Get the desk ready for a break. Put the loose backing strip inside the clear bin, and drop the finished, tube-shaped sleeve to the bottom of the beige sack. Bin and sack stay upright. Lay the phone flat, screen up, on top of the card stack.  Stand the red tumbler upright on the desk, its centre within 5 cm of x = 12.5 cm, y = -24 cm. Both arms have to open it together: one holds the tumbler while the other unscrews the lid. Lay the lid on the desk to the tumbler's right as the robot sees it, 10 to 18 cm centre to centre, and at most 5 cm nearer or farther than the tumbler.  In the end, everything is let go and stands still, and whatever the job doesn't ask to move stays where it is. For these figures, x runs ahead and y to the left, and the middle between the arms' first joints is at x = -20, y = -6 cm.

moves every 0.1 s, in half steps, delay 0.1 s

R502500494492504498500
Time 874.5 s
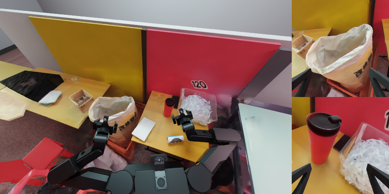C548 R564694380495538592594471518099e636682326 L431676354492539592596528497099e375688276

R505502488484506497500
R505494480478508495488
R506502470468512494488e477386485
R512498461464514492482
R517506451460514492488
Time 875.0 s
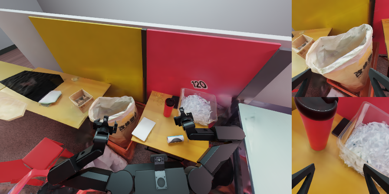C548 R567697374505560579595473515084e634670323 L431676354492539592596528497099e375688276

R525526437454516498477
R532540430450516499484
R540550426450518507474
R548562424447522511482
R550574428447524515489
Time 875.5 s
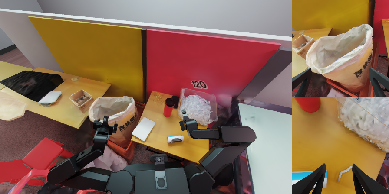C548 R575708356513591540598481511042e634656315 L431676354492539592596528497099e375688276

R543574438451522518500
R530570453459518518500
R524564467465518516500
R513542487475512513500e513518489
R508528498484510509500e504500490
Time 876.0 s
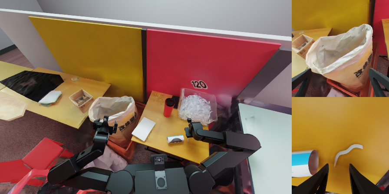C548 R582727341502600497600498501037e642666308 L431676354492539592596528497099e375688276

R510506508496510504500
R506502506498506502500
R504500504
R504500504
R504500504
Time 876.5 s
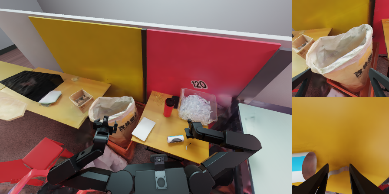C548 R583728342501600495600499499037e643666308 L431676354492539592596528497099e375688276

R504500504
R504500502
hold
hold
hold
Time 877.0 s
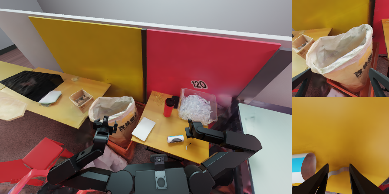C548 R583728342501600495600499498037e643666306 L431676354492539592596528497099e375688276

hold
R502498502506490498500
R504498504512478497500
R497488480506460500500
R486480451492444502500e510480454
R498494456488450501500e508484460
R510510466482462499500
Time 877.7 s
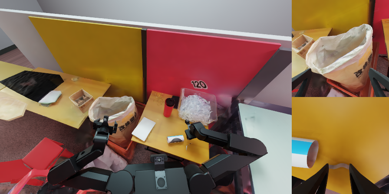C548 R582724338501600495594501534037e645665301 L431676354492539592596528497099e375688276

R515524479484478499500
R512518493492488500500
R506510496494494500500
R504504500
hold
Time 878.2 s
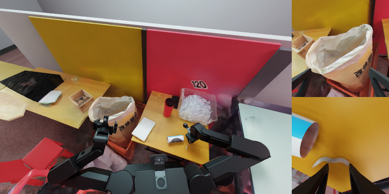C548 R584729334502599486589505545037e646665298 L431676354492539592596528497099e375688276

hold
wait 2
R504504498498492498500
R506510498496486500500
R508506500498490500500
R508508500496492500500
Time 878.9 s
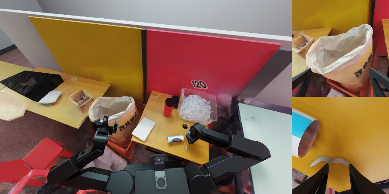C548 R585730334503599484586506551037e646665298 L431676354492539592596528497099e375688276

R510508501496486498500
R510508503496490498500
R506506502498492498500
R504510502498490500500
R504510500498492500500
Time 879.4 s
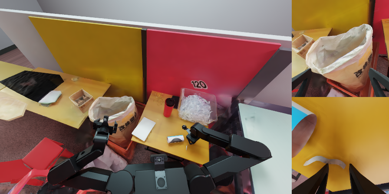C548 R586732333504598481579508560037e646665298 L431676354492539592596528497099e375688276

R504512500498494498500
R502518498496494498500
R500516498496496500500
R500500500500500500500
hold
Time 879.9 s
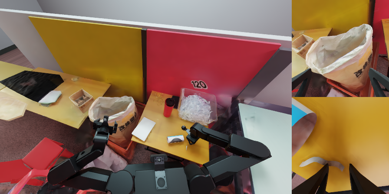C548 R587733334505598480577508563037e646665298 L431676354492539592596528497099e375688276

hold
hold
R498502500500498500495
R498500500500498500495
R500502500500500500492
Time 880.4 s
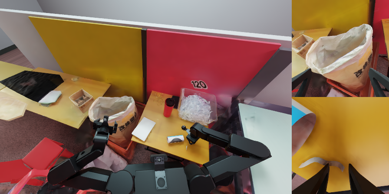C548 R587733334505598480577508563032e646665298 L431676354492539592596528497099e375688276

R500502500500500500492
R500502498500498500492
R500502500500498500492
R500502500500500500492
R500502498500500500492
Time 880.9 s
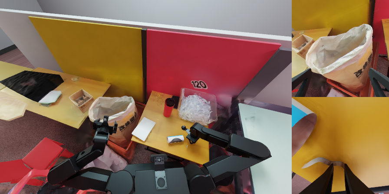C548 R587733334505598481577508563016e646665298 L431676354492539592596528497099e375688276

R500500498500500500494
R500502498500500500495
R500502498500500500495
R500502498498500500495
hold
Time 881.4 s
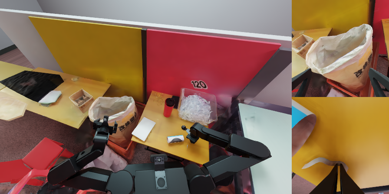C548 R587733334506598481577508563000e646665298 L431676354492539592596528497099e375688276

hold
hold
hold
R494486498504514500500
R490470501508528500500
R482462501512526503500
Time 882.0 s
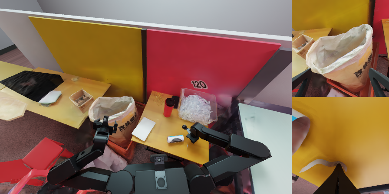C548 R587732334504598481583507555000e646665298 L431676354492539592596528497099e375688276

R478462505516520501500
R484478497510508501500e498498502
R488486495504496498500e498500504
R492494496
R496498498
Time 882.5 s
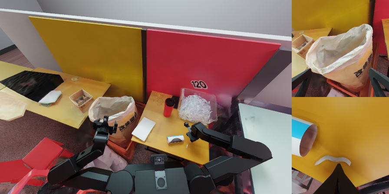C548 R585727335501599487590505543000e646664297 L431676354492539592596528497099e375688276

R496496498
R496496498
R496496500
R498496500
hold
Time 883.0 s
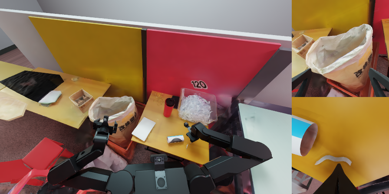C548 R585727335501599488590504543000e646664297 L431676354492539592596528497099e375688277

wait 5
R499490516506504502500 L518504501496508502500
R498480530512510505500 L538510502492516502500
R501456560522520507500 L576518502488530503500
R502434582530528510500 L608522501486544505500
R505414598533530512500 L626526496486550507495e518476575
